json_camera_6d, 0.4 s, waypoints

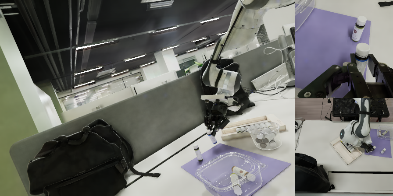R 321 177 792, -45 84 -31, -51 4 86, 23. Camera 413, -36 -93 -5
{"arm": {"position": [0.321, 0.177, 0.792], "rotation": [-0.731, -0.542, -0.414, -0.515, 0.040, 0.856], "gripper": 0.023}}

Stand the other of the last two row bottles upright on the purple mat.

{"arm": {"position": [0.302, 0.198, 0.777], "rotation": [-0.639, -0.741, -0.205, -0.399, 0.091, 0.913], "gripper": 0.000}}
